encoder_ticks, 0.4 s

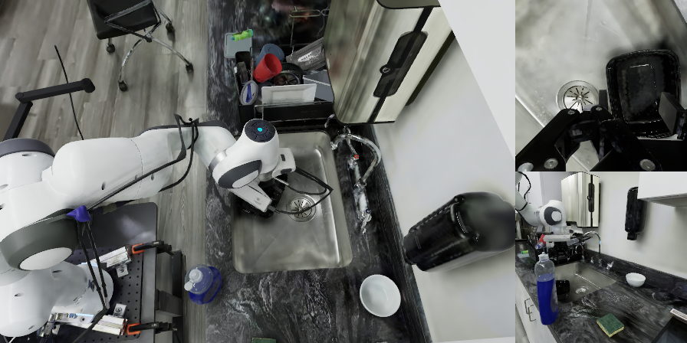R joints 12 20 10 -113 -7 133 -24, 574 214 127, 3 -2 -100, -75 66 -3, 53. Camera 515 -189 1085, 5 45 -89, 99 -12 -1
2179,2271,2161,758,1965,3562,1778,53

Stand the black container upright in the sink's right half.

2194,2403,2165,875,1939,3572,1733,48
